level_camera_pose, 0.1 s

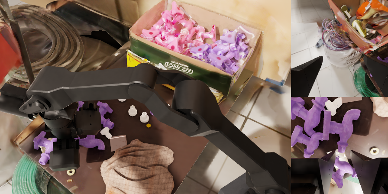R -190 616 360, -5 98 19, 13 20 -97, 31. L -433 358 209, -39 63 67, 86 -2 51, 86. Camera 655, 0 78 63, 100 0 0
R453654340495598519513520403031 L392589302461563567586498551086

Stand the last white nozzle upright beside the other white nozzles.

R453652338492597521552523418032 L392589302461563567586499551086
